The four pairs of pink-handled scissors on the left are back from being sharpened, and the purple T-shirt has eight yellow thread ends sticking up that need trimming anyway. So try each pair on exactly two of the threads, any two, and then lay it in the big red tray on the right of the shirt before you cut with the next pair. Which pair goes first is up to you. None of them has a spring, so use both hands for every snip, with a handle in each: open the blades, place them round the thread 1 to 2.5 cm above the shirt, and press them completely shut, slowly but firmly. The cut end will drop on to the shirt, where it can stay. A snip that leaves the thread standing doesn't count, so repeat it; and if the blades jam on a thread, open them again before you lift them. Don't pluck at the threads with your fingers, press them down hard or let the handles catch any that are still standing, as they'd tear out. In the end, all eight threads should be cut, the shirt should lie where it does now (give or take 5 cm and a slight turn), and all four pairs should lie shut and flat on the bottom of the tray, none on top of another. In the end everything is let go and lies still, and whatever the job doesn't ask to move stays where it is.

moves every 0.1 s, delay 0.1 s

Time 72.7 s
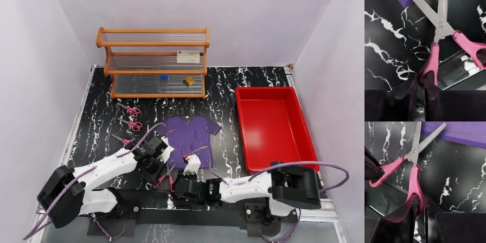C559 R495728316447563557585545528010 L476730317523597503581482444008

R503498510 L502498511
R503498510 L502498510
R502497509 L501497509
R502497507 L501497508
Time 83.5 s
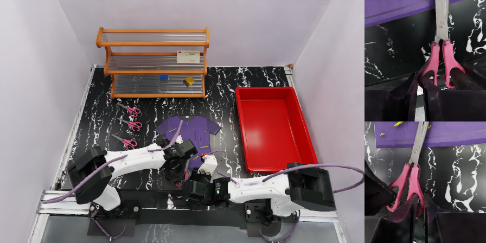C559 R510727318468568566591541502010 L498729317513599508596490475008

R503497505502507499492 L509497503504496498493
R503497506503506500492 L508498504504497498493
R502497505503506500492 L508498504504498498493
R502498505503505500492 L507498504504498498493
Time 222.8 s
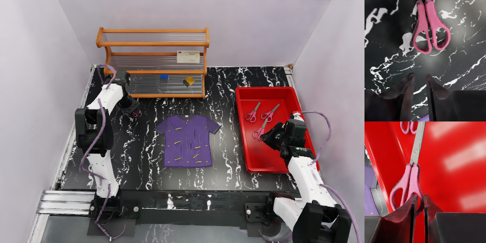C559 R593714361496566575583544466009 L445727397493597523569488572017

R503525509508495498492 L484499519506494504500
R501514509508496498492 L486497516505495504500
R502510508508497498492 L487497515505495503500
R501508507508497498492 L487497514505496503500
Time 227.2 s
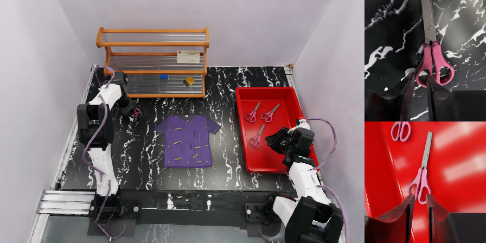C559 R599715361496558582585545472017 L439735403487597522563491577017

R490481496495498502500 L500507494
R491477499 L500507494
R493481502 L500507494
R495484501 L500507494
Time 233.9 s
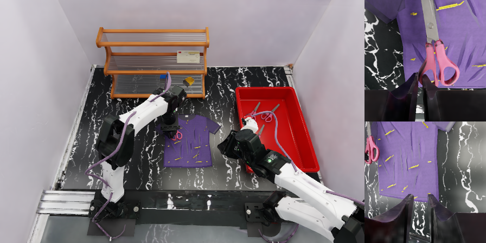C559 R543703347466561572588547502020 L492721364500600510600499503007

R482509505503501501500 L546486482504518493494
R485508505 L544487486504516493494
R487510505502501501500 L542492486503516494494
R490511506 L537496487502514495494
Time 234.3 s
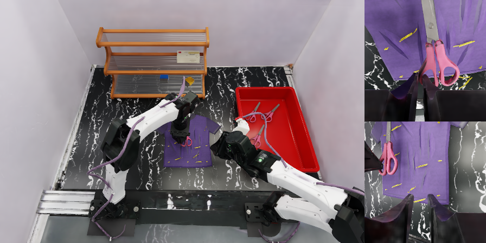C559 R536706348464560571588548504020 L503720357504599510599497485007

R491512505 L534496489502513495494
R495511503 L526493494502510494494
R497510503 L524491496503508494494
R499509503 L522491497503507494494
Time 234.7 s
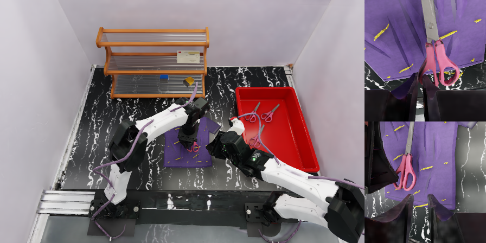C559 R533708349463560571587548505020 L510722353505600507597497474007

R500511503 L523491497503507494494
R501512502 L524492496503507494494
R502511501 L522492497502506494494
R502511501 L520491498502505494494
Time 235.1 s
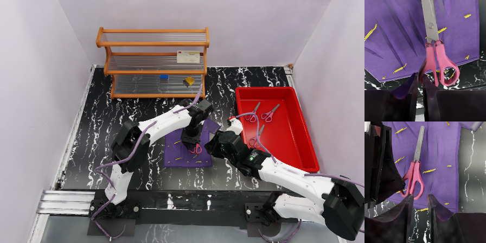C559 R531708350463559572587549505020 L513722351506600507595497470007

R502512500 L520491498503505494494
R502514500 L520491497503506494494
R503513499 L519491497503505494494
R504512499 L517491500503504494494
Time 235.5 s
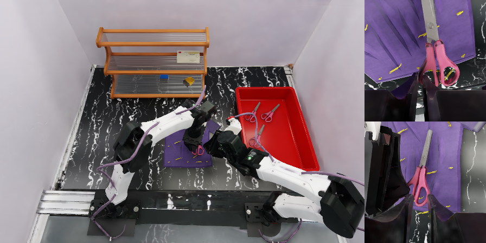C559 R530709351463558572587549505020 L515722350506600506594496466007

R505511498 L515491502503503494494
R506511497500501497500 L513490503503502494494
R507511497500501497500 L513490503503502494494
R507511497500501497500 L513489503503502494494
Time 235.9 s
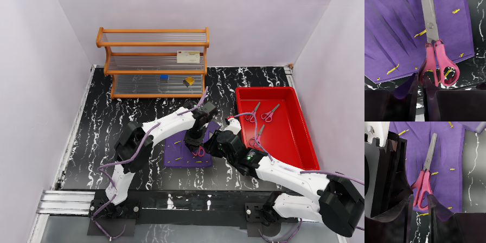C559 R530709352463558573587550505020 L516723349506600506594496465007

R507511497499501497500 L513490503503502494494
R505508497 L510492502502501495494
R502503499 L507494502502501496494
L504496502
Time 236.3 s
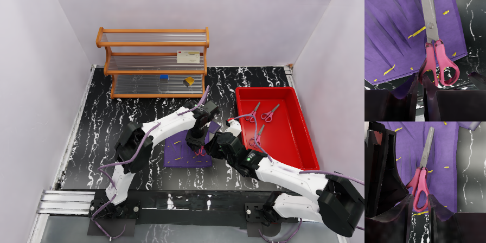C559 R531712351465559573588548504020 L519721349509599507593494463007

L502496503
L501496502
L500496501
L499496500
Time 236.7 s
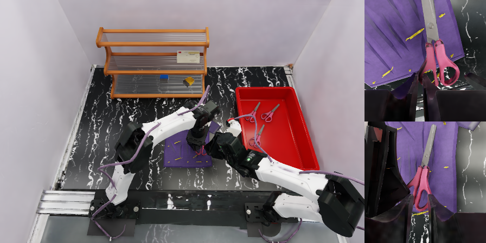C559 R531712351465559573588548504020 L520721350511599508593493463007

L499496500
L499496500
L499497500
L499497500
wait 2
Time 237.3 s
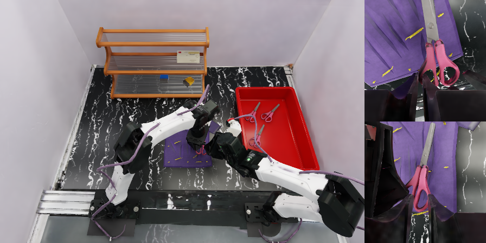C559 R531712351465559573588548504020 L520720350512599508593492463007

hold
L499502500
hold
L499502500
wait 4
R501501500
R503502500
R503504500499500499500
R502507499
R501508500498500498500
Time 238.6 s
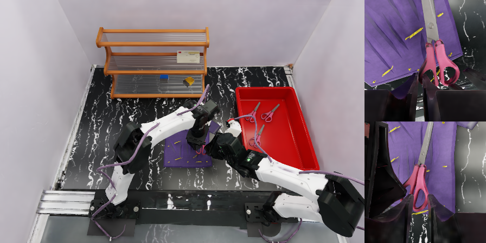C559 R531712351465559572588547504020 L520720350512599509593492463007

R501511499497500497500
R500511500497500497500
R500509500498500498500
R500506500
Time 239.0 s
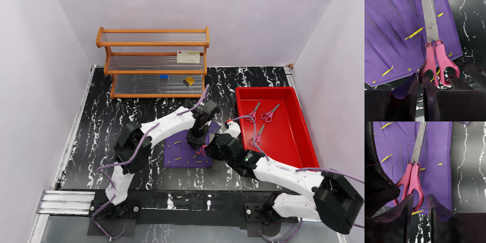C559 R532716350467562571590545503020 L520720350512599509593492463007

R499505501499500499500
R499505502499500499500
R498505503
R498504503499500499500
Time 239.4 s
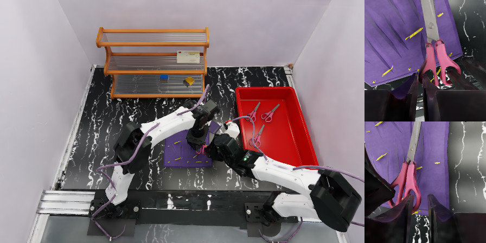C559 R532718350468564570590543502021 L520720350512599509593492463007

R498501503
R499500502
R499500502
hold
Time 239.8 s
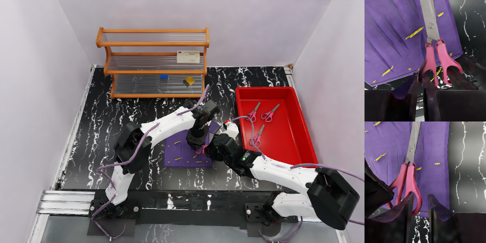C559 R532719351468564570590543502021 L520720350512599508593492463007

hold
hold
R500498501
R500498501
R500498501
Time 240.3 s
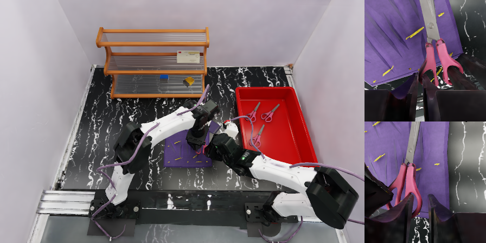C559 R532719351469565569591542502021 L519720350512599509593492463007

R499498500
R498498500
R498498500
R498498500
R498497500500500501480
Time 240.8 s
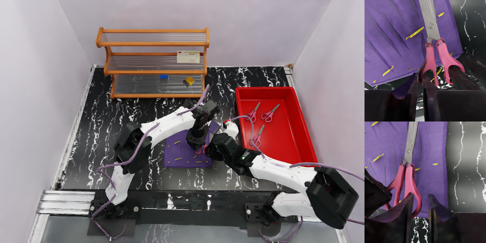C559 R532719351469565569591542501021 L519720350512599509593492463007

R498497500500500501480
R499498500500500501487
R499499500500500501491
R499499500500500501491
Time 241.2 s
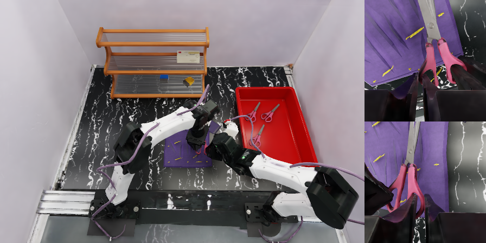C559 R532719351469565569591542501011 L519720350512599509593492463007

R499499500500500501491
L500501500500500500514
L499501501500499500508
L499502501499499501507
L499503500
R500498501 L499504499
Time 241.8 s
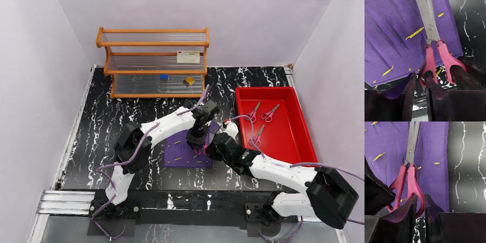C559 R532719351469566568591542501011 L520720350512599508593492463015

R500498501 L500504499
R500498501 L500503500
R500498501 L500503500499499499500
L499502500499498498500
L500502500499498497500
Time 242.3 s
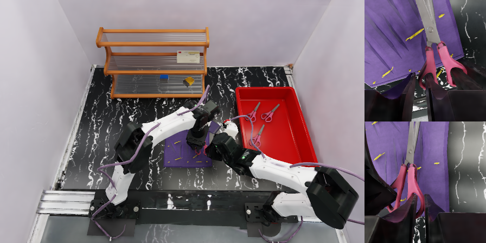C559 R532719351469566568591542501011 L520721350511599508593492463015

L500500500499497496500
L501497502500496494500
L501495503501495493500
R499498501 L501492505502495492500
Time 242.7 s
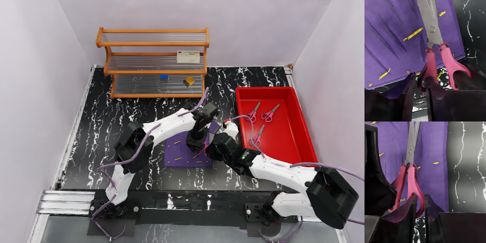C559 R532719350469566568591541501011 L519724348513599505593490464015

R498497503 L501489507503495492500
R497496503 L502488507503495492500
R497496503 L502487507503495493500
R497496503 L502487507503496494500
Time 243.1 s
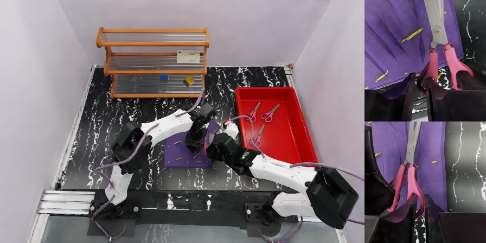C559 R532720350470567568591541501011 L519724348516599505593486466015

R498497502 L502488507503497496500
R498497502 L501488507503497496500
R498498501 L501489506503497496500
R498498501 L501489506503498497500
